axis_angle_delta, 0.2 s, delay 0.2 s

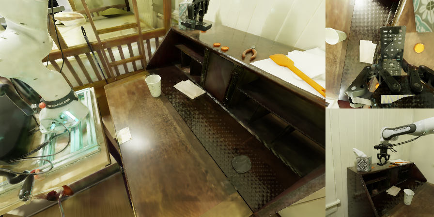R 737 2 318, 1 0 -100, 96 29 1, 56. Camera 238 -633 526, 25 65 -72, 89 -45 -8

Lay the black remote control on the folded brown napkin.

position: -5.2 -4.6 0.9; rotation: -0.06 0.25 0.97 4.2; gripper: 1.5
